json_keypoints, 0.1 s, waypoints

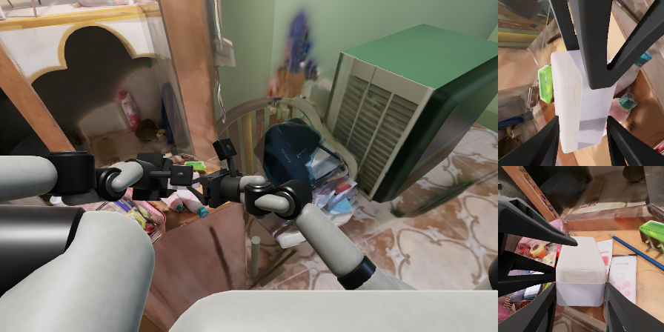R 447 191 124, 40 87 -30, 72 -50 -48, 41. L 455 251 121, 51 -32 -80, -83 4 -55, 40. Base. Camera 66 61 578, 69 1 -72, 0 -100 -1
{"right": {"points": [398.7, 87.7, 159.8, 424.7, 206.7, 138.0, 468.7, 176.2, 109.0]}, "left": {"points": [393.3, 289.3, 216.9, 429.8, 251.7, 104.9, 479.6, 249.5, 137.8]}, "base": [0.0, 0.0, 0.000]}

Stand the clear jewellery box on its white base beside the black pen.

{"right": {"points": [393.1, 80.7, 149.5, 438.6, 188.9, 114.6, 472.4, 158.2, 97.5]}, "left": {"points": [399.4, 286.6, 211.7, 447.1, 245.7, 109.0, 464.6, 247.4, 118.4]}, "base": [-0.1, 0.0, 0.000]}
